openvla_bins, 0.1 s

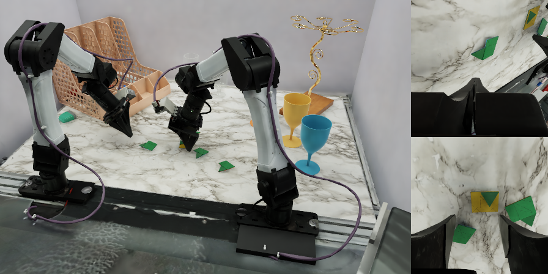R -56 11 1157, -39 74 55, 8 -57 82, 62. L -251 -16 1151, 60 68 42, 80 -44 -41, 0. Camera 687, 0 -83 -56

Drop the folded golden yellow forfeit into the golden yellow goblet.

128 128 128 128 128 128 179 128 128 128 128 128 128 0
